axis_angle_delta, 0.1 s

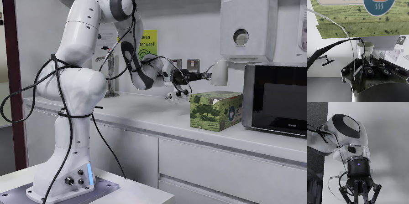R 581 -176 202, 3 -99 11, 100 3 0, 17. Camera -584 -825 321, 76 63 -18, 64 -77 0

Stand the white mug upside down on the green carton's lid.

position: -0.1 0.1 -0.7; rotation: 0.07 0.65 -0.76 0.1; gripper: 0.0
